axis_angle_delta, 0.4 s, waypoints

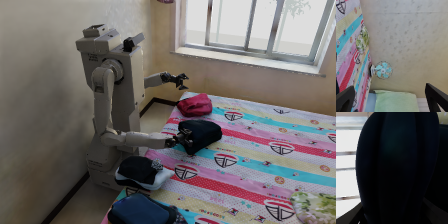R 536 38 125, 52 84 -15, -8 -13 -99, 54. L 415 321 404, 97 -26 1, -1 0 100, 84. Camera 889 -1452 1375, -28 78 -56, 94 34 0

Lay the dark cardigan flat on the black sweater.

right position: 0.2 0.2 -0.8; rotation: -0.89 0.45 0.00 6.6; gripper: 8.0
left position: 0.0 0.0 0.0; rotation: 0.97 0.02 -0.26 0.1; gripper: 8.4
